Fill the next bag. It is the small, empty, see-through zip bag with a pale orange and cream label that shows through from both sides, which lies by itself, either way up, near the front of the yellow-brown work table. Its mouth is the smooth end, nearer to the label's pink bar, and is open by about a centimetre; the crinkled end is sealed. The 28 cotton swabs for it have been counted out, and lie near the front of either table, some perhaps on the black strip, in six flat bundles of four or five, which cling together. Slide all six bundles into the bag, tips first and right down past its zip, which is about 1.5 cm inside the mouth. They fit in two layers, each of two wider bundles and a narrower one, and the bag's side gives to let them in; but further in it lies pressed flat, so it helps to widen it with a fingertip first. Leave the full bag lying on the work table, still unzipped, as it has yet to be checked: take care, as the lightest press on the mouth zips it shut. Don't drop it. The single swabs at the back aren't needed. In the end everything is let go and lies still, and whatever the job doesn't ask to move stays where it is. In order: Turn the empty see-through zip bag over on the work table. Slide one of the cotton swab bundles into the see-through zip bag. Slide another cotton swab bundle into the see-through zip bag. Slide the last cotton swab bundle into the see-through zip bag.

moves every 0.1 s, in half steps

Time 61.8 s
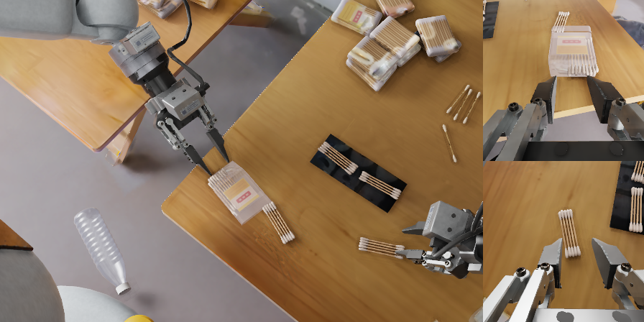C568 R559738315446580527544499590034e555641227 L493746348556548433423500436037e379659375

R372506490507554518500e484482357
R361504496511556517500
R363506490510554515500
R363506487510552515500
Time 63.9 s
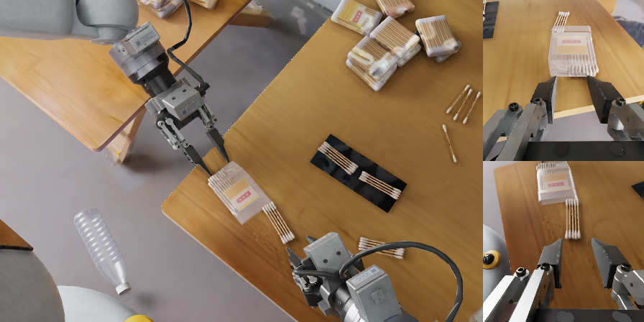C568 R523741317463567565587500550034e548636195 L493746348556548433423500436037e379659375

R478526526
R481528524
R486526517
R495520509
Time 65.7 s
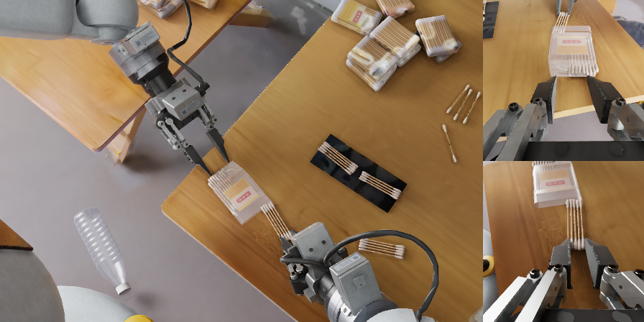C568 R519746321463567564587500550018e548642200 L493746348556548433423500436037e379659375

R511494485497490497490
R519490492496484495490
R520486496496480495490
R519486505498486494490
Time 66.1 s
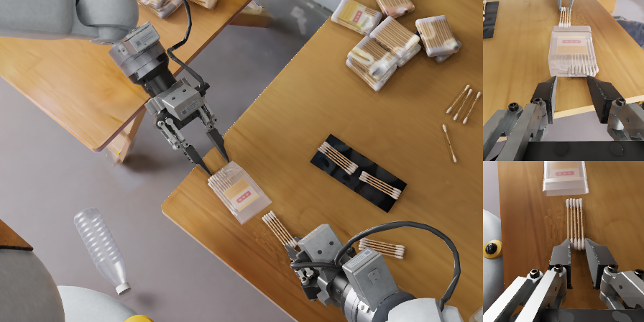C568 R521745318457570557580501560018e549641201 L493746348556548433423500436037e379659375

R512490505499490496490
R504492505502494499490
R504494505
R501494504
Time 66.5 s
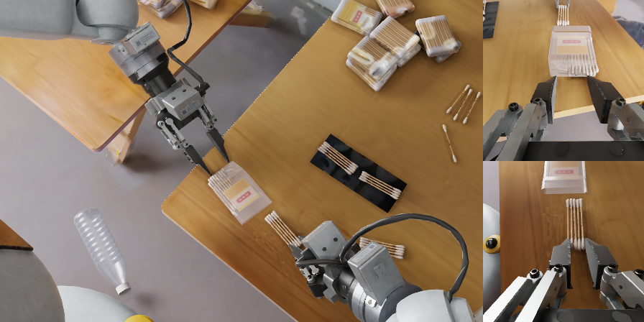C568 R522745318456571555578501562018e550640202 L493746348556548433423500436037e379659375

R501494504
R501494504
R501496504
R503496503
R501498502
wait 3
R498500501500500500506
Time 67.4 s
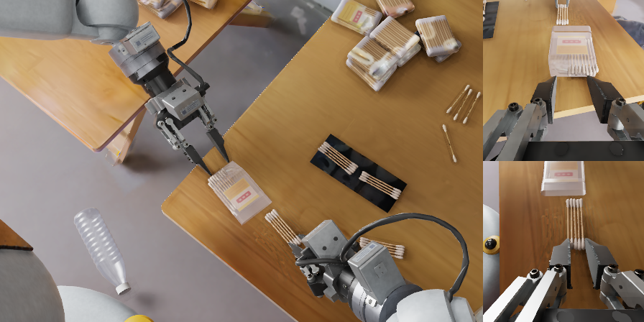C568 R522744318456571555578500562019e550641202 L493746348556548433423500436037e379659375

R495500504
R491502511
R487502516
R481500521
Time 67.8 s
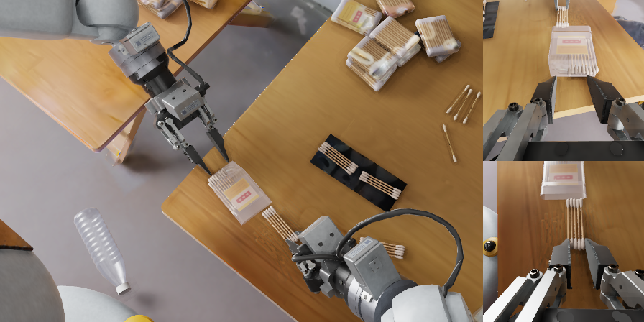C568 R521745320456571555578500562019e550641203 L493746348556548433423500436037e379659375

R481500524
R483500520
R487500516
R495500509
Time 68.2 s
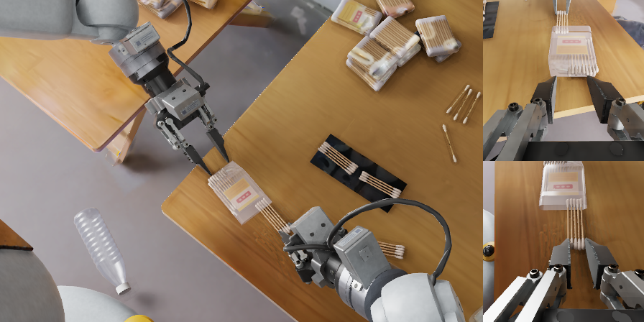C568 R518745323456571555578500562019e550643205 L493746348556548433423500436037e379659375

R497500505
hold
hold
R498500504
R497500505
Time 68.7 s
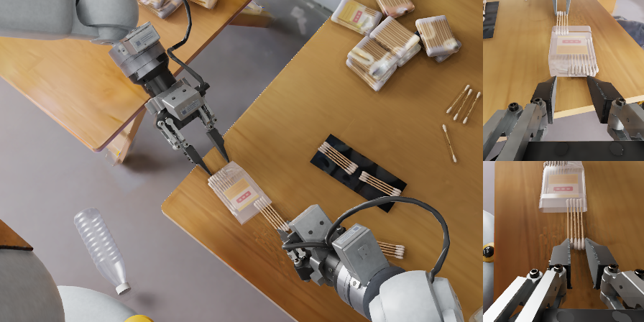C568 R518745324456571555578500562019e550643206 L493746348556548433423500436037e379659375

R496500508
R498502510
R498502510
R501502510
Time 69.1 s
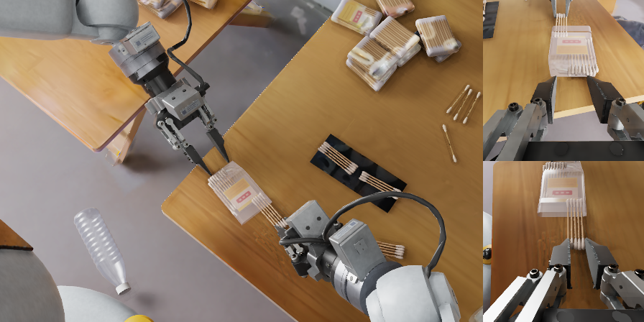C568 R517745326456571555578500563019e550644207 L493746348556548433423500436037e379659375

R501500510
R498500510
R492500515
R487500519
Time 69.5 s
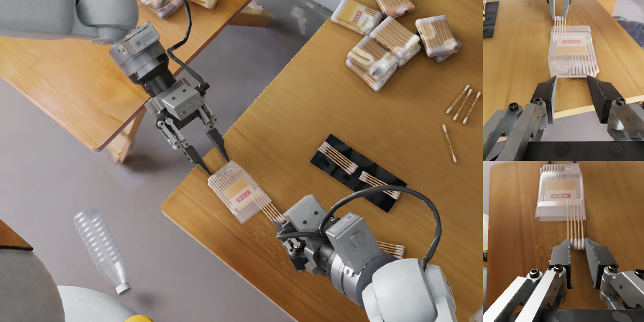C568 R516745328456571555578500562019e550645209 L493746348556548433423500436037e379659375

R484500521
R482500523
R482498523
R483498520
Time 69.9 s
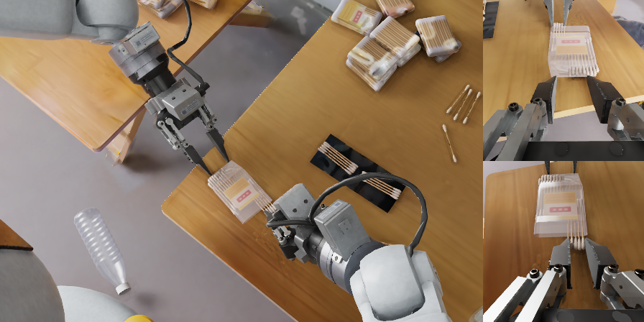C568 R513745332456571555578500562019e550647212 L493746348556548433423500436037e379659375

R491498511500502500514
R497498505500502500509
R498498501500500500506
hold
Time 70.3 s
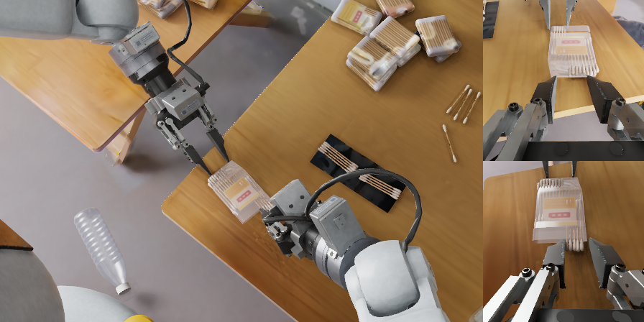C568 R512745333457571555579500562028e550648212 L493746348556548433423500436037e379659375

hold
hold
R502500496511500509500
R506500492523500518500
R522514476532502528500
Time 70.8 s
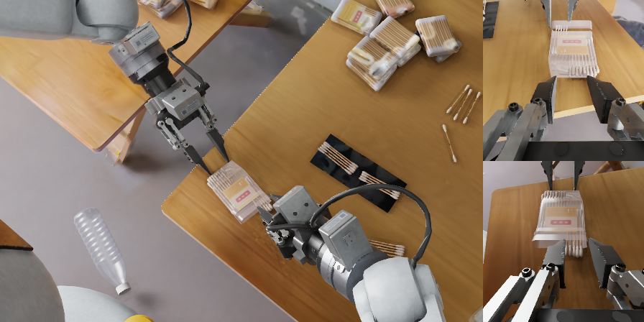C568 R511743333449558564578499563028e548650211 L493746348556548433423500436037e379659375

R527516472541502536500e464554486
R531524471534502529478e462562498
R528524477528504524478
R522516489513504512486
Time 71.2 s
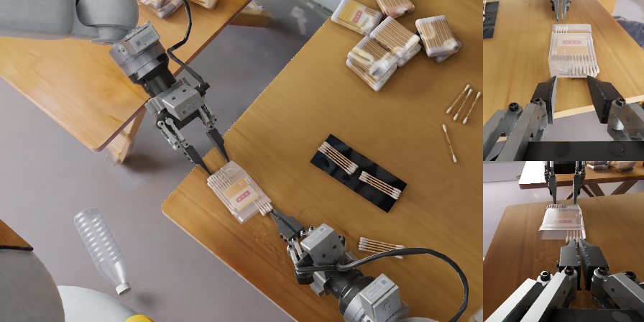C568 R514745329440530574578500563004e542660210 L493746348556548433423500436037e379659375

R514520491
R506504498
Re493508495
Re493508495
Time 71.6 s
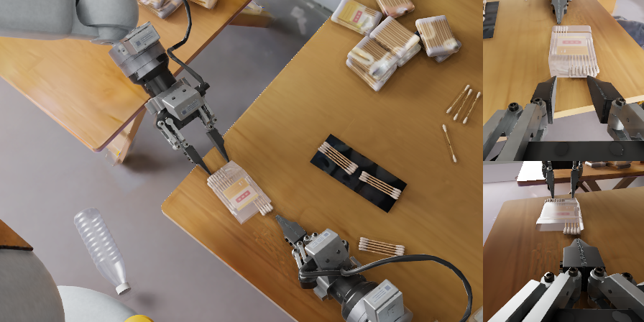C568 R515746329441529575578500562002e541661210 L493746348556548433423500436037e379659375

hold
hold
hold
hold
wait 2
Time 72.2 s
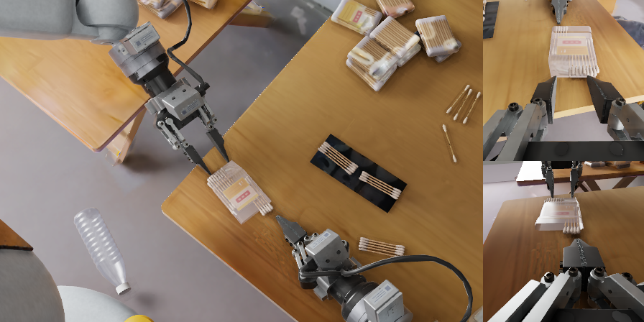C568 R516746329441530575578500562002e541662210 L493746348556548433423500436037e379659375

hold
R496500501
R494500502
R488500507
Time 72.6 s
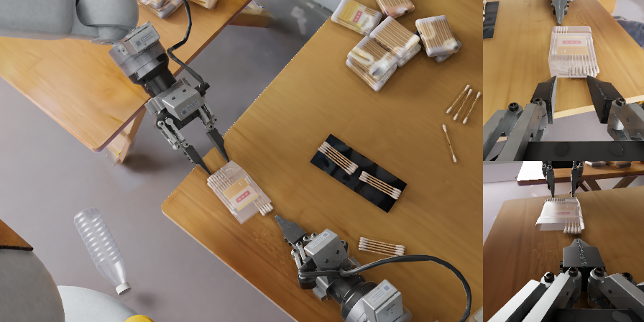C568 R515746329441530575578500562002e541662210 L493746348556548433423500436037e379659375

R484500509
R479498512500502500500e486514493
R479498518e485518494
R479496525
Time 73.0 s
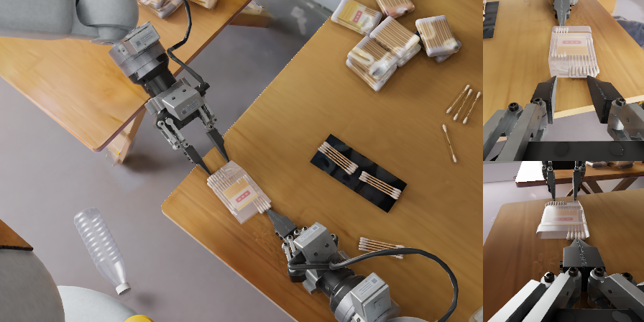C568 R511746332441530575579500561002e539664210 L493746348556548433423500436037e379659375

R481496527
R482496528
R481498527
R485498520
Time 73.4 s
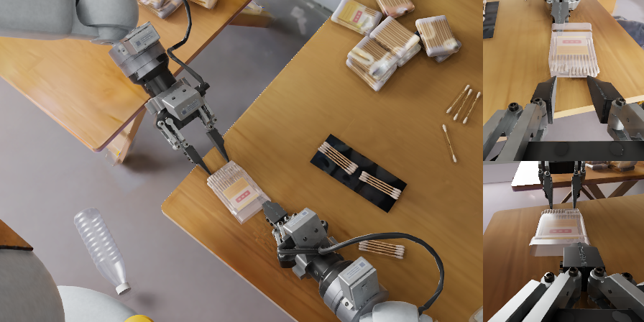C568 R508746337441530575579500561001e538666212 L493746348556548433423500436037e379659375

R490500513e488514502
R495500507e489512499
R497498503
hold
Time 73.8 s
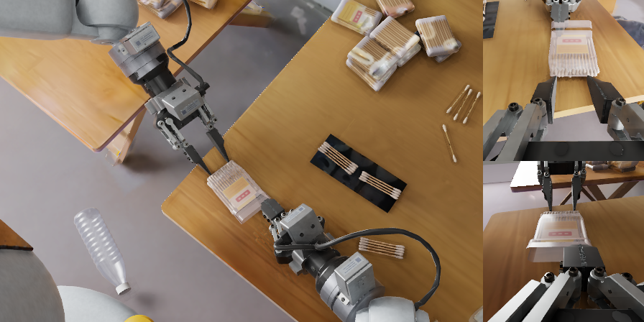C568 R507746338442530575579500561001e537668212 L493746349556548433423500436037e379659375

hold
hold
R505498493
R510498487
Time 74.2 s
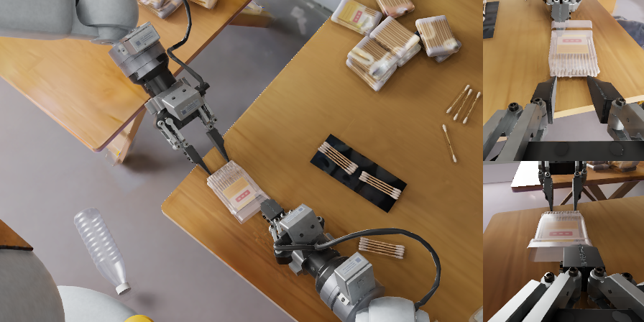C568 R507746337441530575579500562001e537667211 L493746349556548433423500436037e379659375

R525494471
R536492459
R546480456499498498533
R548468457496496495533e509472467
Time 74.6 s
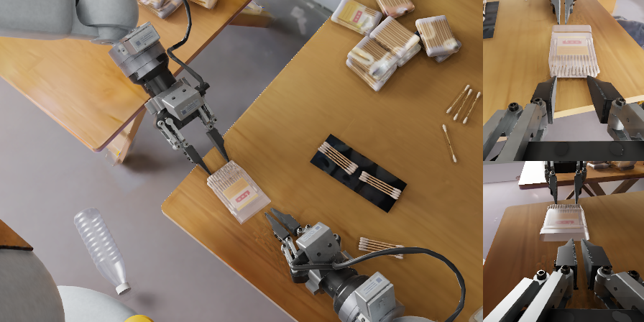C568 R514743329440531574578501563019e539663208 L493746349556548433423500436037e379659375

R567464467488486486524e518466485
R576468473482476481507
R598474483478472474500
R608490482476468468500
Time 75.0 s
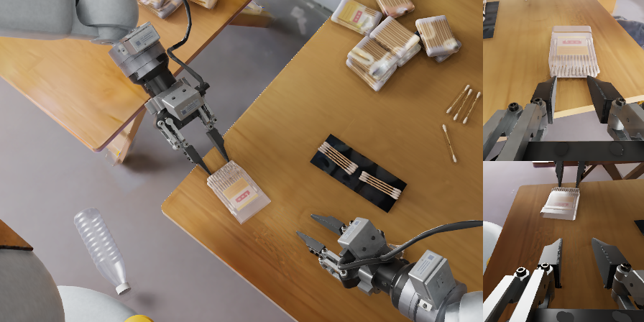C568 R529739322433550555564501577034e544656211 L493746349556548433423500436037e379659375

R608494482476466465500
R603494486479468466500
R602494485480466464500
R602494482482466463500
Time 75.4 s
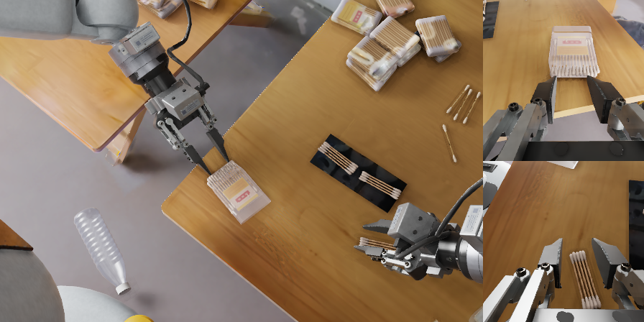C568 R549739317439574528542500591034e551651225 L493746349556548433423500436037e379659375

R598492486488468463500
R592494485489468465500
R565496487492478475500e520456536
R542496494497486484500e518458521
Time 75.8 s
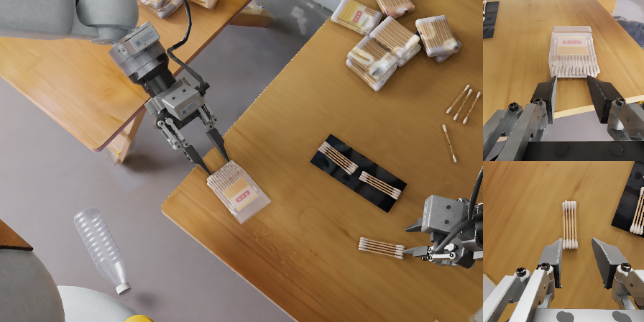C568 R564737315452587512523499597034e554644234 L493746349556548433423500436037e379659375

R527502488497494490500
R512502493
R505500496
hold
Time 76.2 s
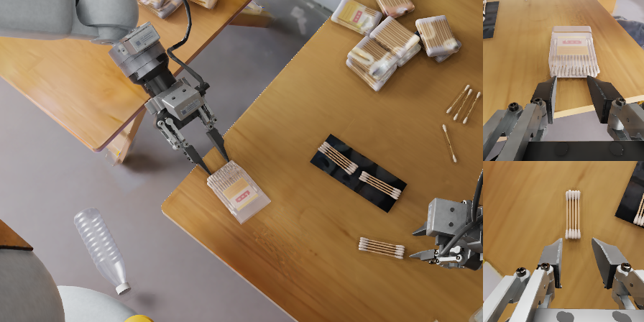C568 R566738314454588510522500598034e555642235 L493746349556548433423500436037e379659375

hold
hold
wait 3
R496506501
R493512501
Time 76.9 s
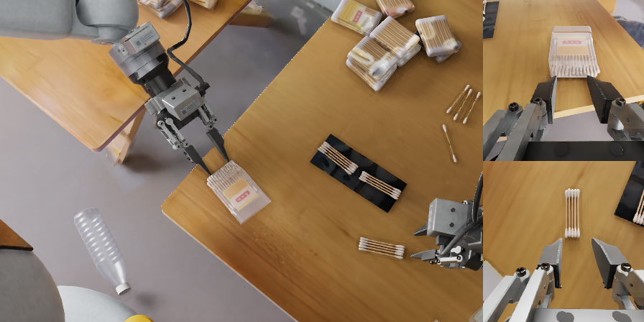C568 R566738314455589511522499598034e555642235 L493746349556548433423500436037e379659375

R486526499
R479538500e501498510
R477538501e502496514
R482530500
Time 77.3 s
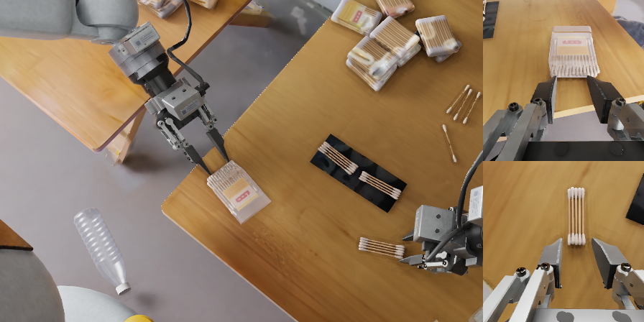C568 R563745314455589511522500598034e555642236 L493746349556548433423500436037e379659375

R488518502
R491514502
R496508501498500501475
R496504501498500501475e502494509
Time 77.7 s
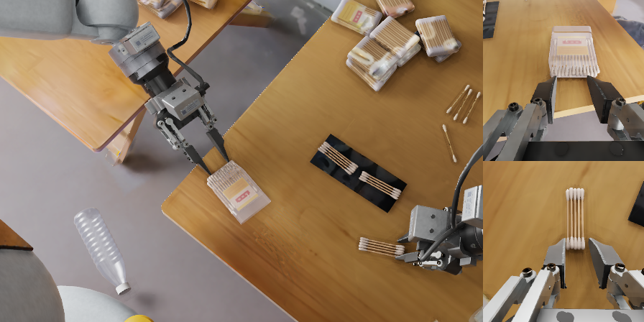C568 R562746315455588511522500597023e555642236 L493746349556548433423500436037e379659375

R496504498498498501483e502492506
R499502498500498500492
R499502498500500500492
R499502498500500500492
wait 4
R499492498
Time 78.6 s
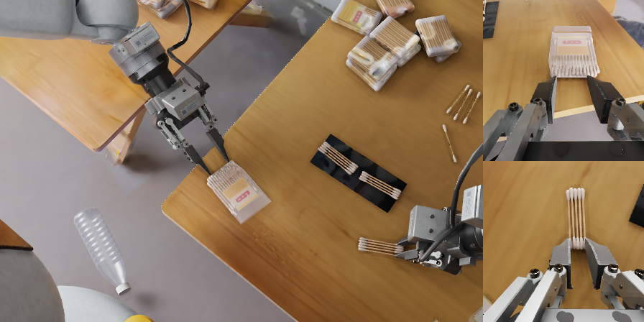C568 R562746315454588510522500598019e555641236 L493746349556548433423500436037e379659375

R499482498
R480468498500510500490
R463458500502518499490
R421466496502532499490
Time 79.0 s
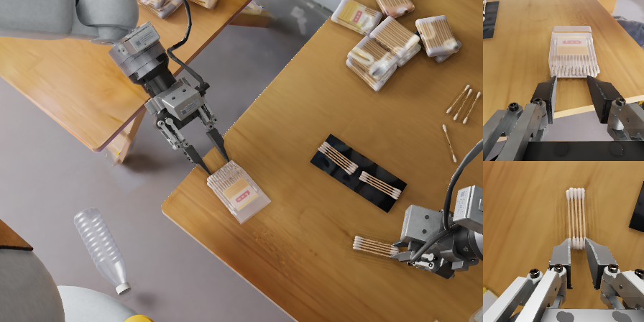C568 R558742313458589515534500594019e556638227 L493746349556548433423500436037e379659375

R386478494502544499490e496472396
R359486485499546498490
R352490483499548498490
R361494486500544500490
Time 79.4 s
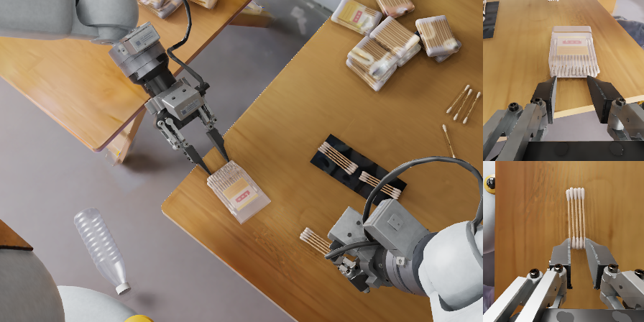C568 R534741311469591528567499575019e554634209 L493746349556548433423500436037e379659375

R374496491498538501490
R410504505500524503490
R438514513501510502490e493530504
R473514518e496526511
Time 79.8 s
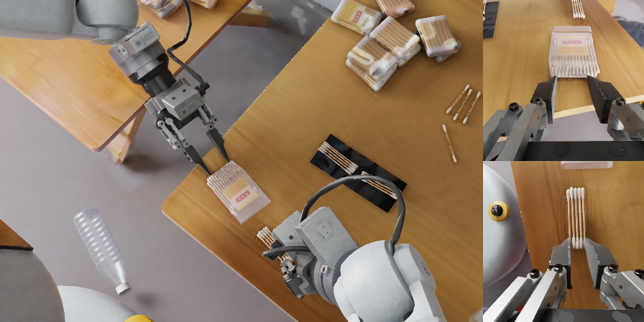C568 R518744311474591532578500563019e552637205 L493746349556548433423500436037e379659375

R482508515
R499502511
R502500506
R504498505
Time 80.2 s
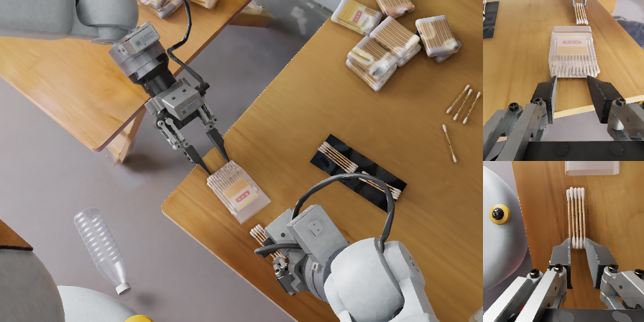C568 R517745312474591533578500563019e552639206 L493746349556548433423500436037e379659375

R502498506
R502498506
R503496503
R503498503
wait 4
R497500503500502500506
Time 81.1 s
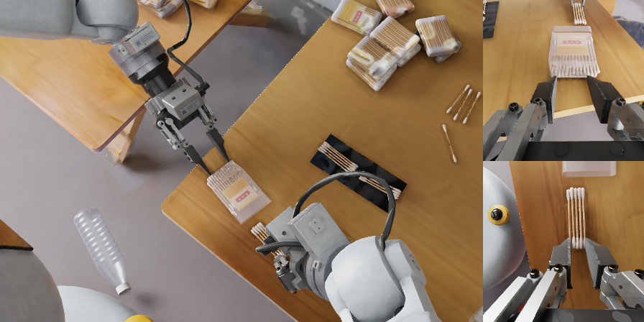C568 R517744313474591533578500562019e552639207 L493746349556548433423500436037e379659375

R494500505
R486498509500504500500
R482498513498508501500
R479498518
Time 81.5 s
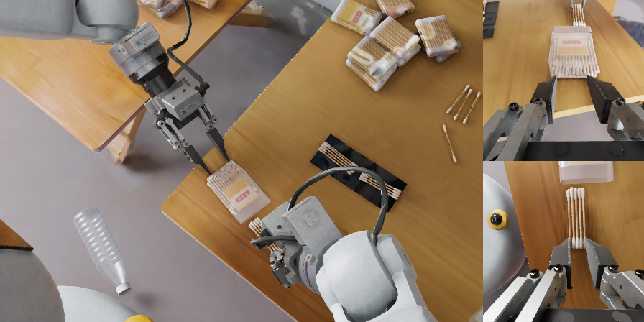C568 R515744315475591533580500560019e552641208 L493746349556548433423500436037e379659375

R478500521
R480498522e506500523
R480496522e509496526
R483498520502498499500
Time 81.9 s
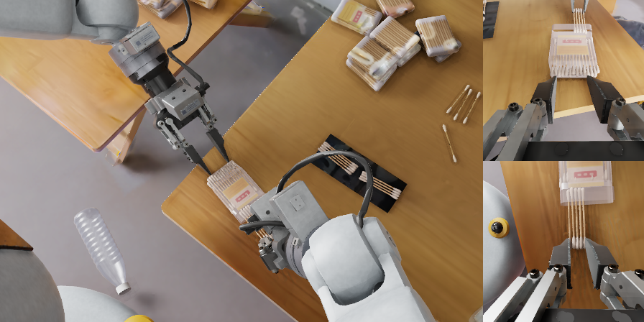C568 R511744320475591534580500559019e553642213 L493746349556548433423500436037e379659375

R479500518
R477502516
R476502518501498502500
R468498524504496505500e506500526
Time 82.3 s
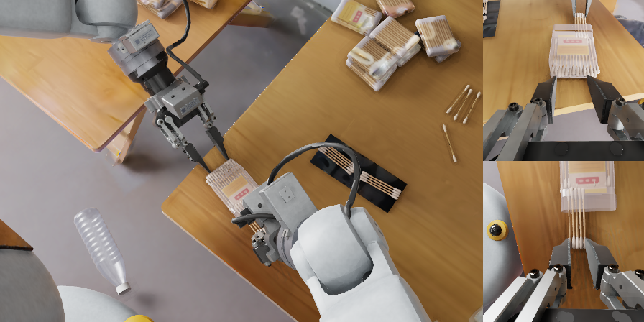C568 R508744323475591534580500560019e553643216 L493746349556549433423500436037e379659375

R463496528505496506500e507498530 L502500493
R483502514 L502500496
R492506509
R494504505500502500514
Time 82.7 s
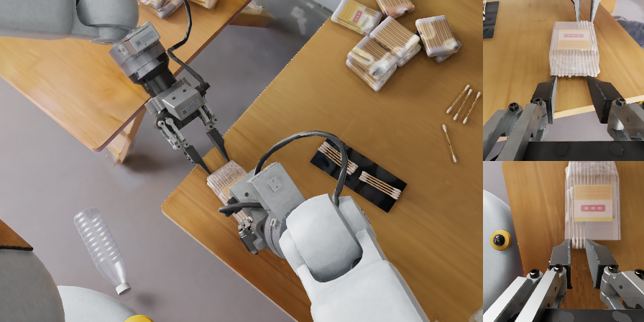C568 R504744327473590535579500561020e553644220 L493746349556548433423500436037e379659375

R497502500500502500509
R497502497500500500506e503492503
Re504492505
hold
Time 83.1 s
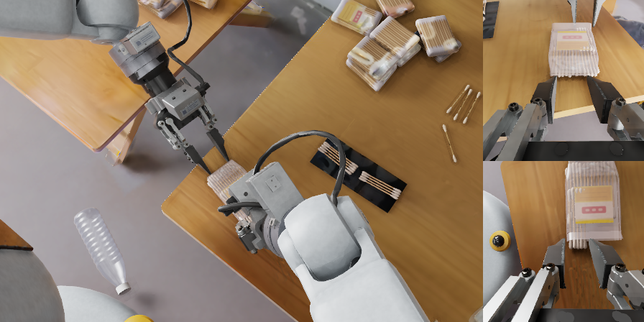C568 R504744327473590535579500561028e554643221 L493746349556548433423500436037e379659375

hold
R500500497509500508500
R505502496517500514500
R514510486528500524500
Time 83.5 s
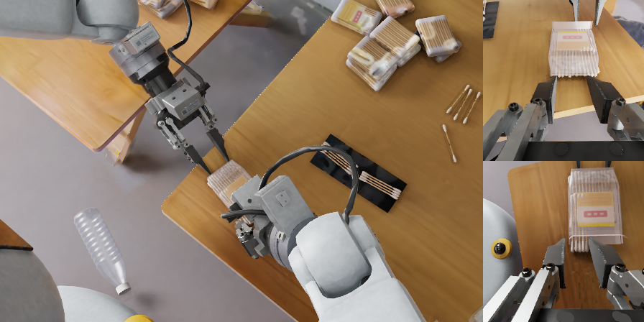C568 R503743327465582545579500562028e553643216 L493746349556548433423500436037e380659375

R514510486539500530500
R523518478540502532500
R522518479540500532500
R524518479538500533500
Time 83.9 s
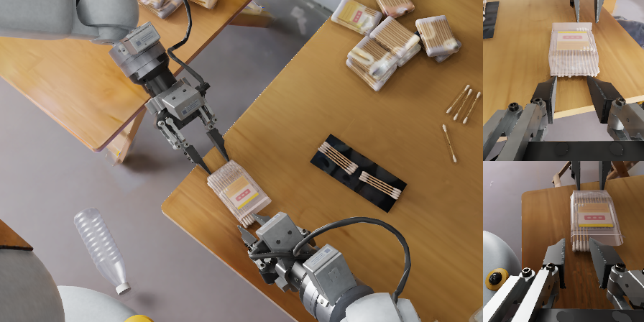C568 R504743325447553566578500563028e550645207 L493746349556548433423500436037e380659375

R524520479538502533500
R522520486529502525478
R522522489519502516478e471554506
R518510500509502505486e477536498
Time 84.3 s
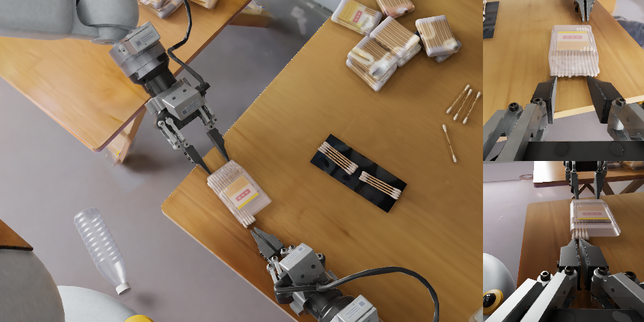C568 R507745323440530574577500563004e545654208 L493746349556548433423500436037e380659375

R515508503
R508500504
hold
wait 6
R498502507
